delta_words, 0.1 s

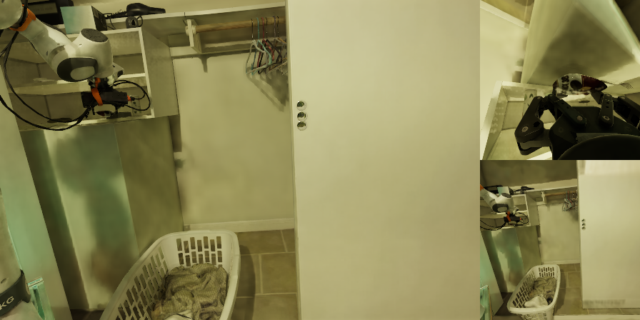R -552 -20 1012, -40 65 64, -87 -5 -49, 78. Camera 833, -2 22 98, 100 9 0

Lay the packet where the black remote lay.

R right 2 up 45 away 1 ccw 1 tipleft 1 close 40
